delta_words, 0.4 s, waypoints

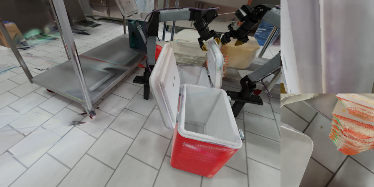R 602 328 947, -12 88 46, 99 5 15, 93. L 466 329 902, 64 75 -17, 73 -66 -16, 61. Camera 776, 0 62 78, 100 -1 0

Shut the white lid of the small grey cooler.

R right 1 down 26 near 20 tipnear 4 ccw 2 tipleft 7 L left 59 down 26 away 16 tipright 5 close 1
